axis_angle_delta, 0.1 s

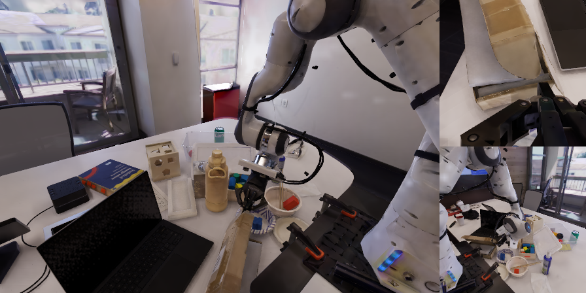R 383 108 101, -19 73 -66, 97 25 0, 0. Camera 45 526 662, 65 -59 -48, -66 -75 2

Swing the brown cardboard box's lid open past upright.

position: 2.7 2.2 1.9; rotation: 0.42 0.05 -0.90 11.7; gripper: 0.0
